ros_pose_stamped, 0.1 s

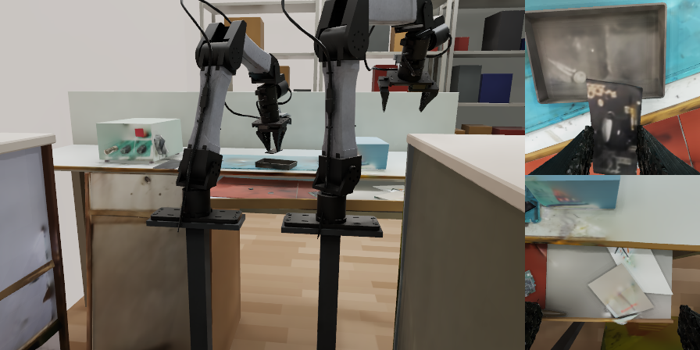R 275 -340 255, 48 2 -88, 2 -100 -1, 94. L 395 19 120, 20 -9 -98, -33 -94 2, 32. Camera -828 -113 300, 97 13 -21, 14 -99 0
right_pose: {position: {x: 0.2754, y: -0.3398, z: 0.2547}, orientation: {x: -0.969, y: -0.008, z: -0.247, w: 0.010}}
right_gripper: {position: 0.0940}
left_pose: {position: {x: 0.3948, y: 0.0191, z: 0.1195}, orientation: {x: 0.980, y: -0.168, z: 0.108, w: 0.028}}
left_gripper: {position: 0.0319}

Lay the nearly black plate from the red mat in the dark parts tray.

right_pose: {position: {x: 0.2756, y: -0.3399, z: 0.2548}, orientation: {x: -0.969, y: -0.008, z: -0.248, w: 0.010}}
left_pose: {position: {x: 0.4156, y: 0.0053, z: 0.1270}, orientation: {x: 0.988, y: -0.103, z: 0.112, w: 0.010}}
left_gripper: {position: 0.0278}
